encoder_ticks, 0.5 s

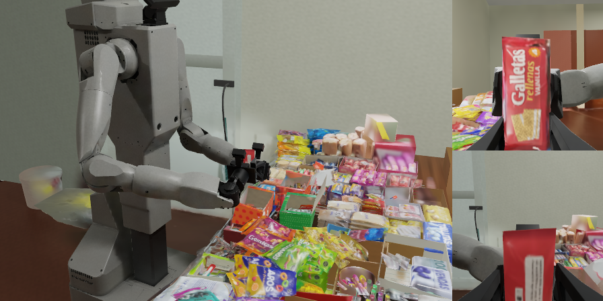R joints -23 -35 39 81 -56 14 76, 533 -58 314, -14 96 26, 99 14 1, 47. L joints 7 8 -18 -80 33 -16 70, 531 -46 278, 14 -90 42, -99 -15 0, 38. Torso joints -298. Base. Camera 1214 -1496 933, -45 83 -34, 88 47 0
1784,1647,2493,2964,1411,2202,2916,47,2123,2140,1845,1134,2420,1870,2841,38,-298,0,0,2048

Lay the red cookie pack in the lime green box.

1783,1647,2493,2964,1411,2202,2916,31,2121,2139,1845,1135,2421,1869,2840,34,-298,0,0,2048
